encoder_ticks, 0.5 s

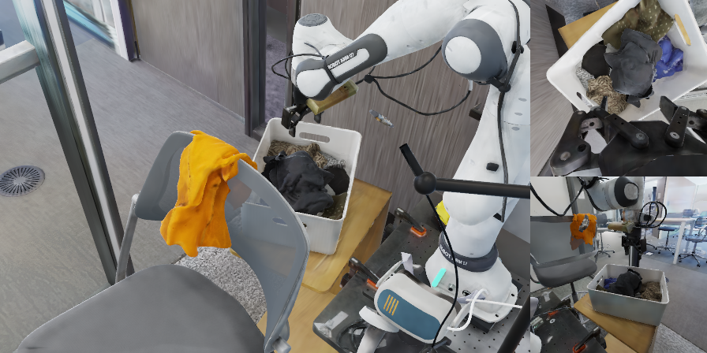R joints -4 2 3 -133 -3 136 10, 519 -8 312, 1 -3 -100, 15 99 -2, 88. Camera -250 959 1378, 48 -51 -71, -72 -69 0
2008,2074,2080,537,2014,3598,2159,88

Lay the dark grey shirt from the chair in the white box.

2010,2051,2083,541,2039,3560,2139,88
